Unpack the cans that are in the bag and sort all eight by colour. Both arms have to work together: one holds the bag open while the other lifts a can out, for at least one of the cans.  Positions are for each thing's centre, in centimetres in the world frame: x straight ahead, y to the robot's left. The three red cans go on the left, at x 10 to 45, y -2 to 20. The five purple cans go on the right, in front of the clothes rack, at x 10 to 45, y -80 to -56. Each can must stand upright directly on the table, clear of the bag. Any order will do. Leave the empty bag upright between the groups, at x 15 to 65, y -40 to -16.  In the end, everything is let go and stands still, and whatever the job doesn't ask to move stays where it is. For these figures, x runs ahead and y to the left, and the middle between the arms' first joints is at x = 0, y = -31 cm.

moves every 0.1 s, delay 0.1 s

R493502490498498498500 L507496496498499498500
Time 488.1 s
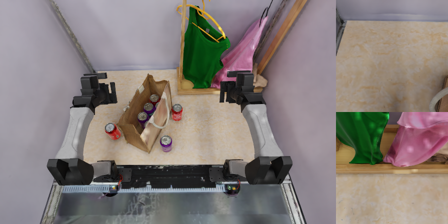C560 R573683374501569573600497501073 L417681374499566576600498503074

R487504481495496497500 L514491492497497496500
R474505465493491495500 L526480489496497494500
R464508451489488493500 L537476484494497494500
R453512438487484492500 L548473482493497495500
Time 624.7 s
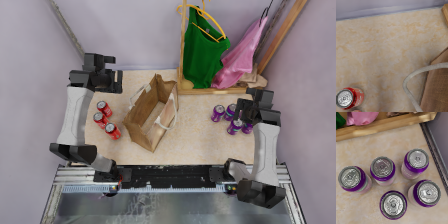C560 R587686344515580558597499476074 L429663373510577563599499486074

L501502501
L501503501
L500503500
L500503500
L499502500
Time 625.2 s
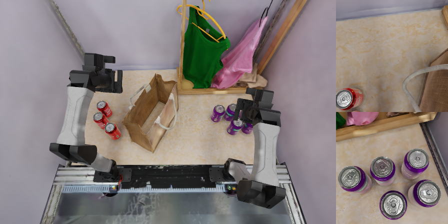C560 R587686344515580558597499476074 L429663373510577563599498487074

hold
hold
hold
hold
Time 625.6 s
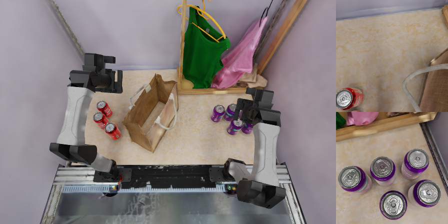C560 R587686344515580558597499476074 L429663373510577563599498487074

hold
hold
hold
hold
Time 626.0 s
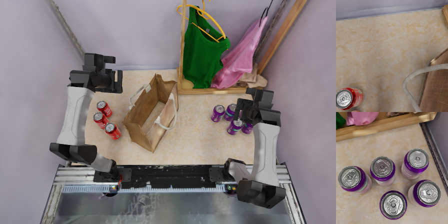C560 R587686344515580558597499476074 L429663373510577563599498487074

hold
hold
hold
hold
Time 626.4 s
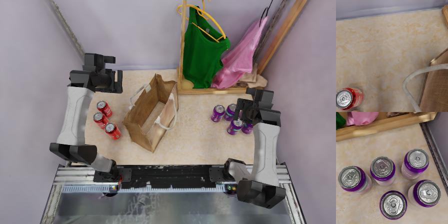C560 R587686344515580558597499476074 L429663373510577563599498487074

done
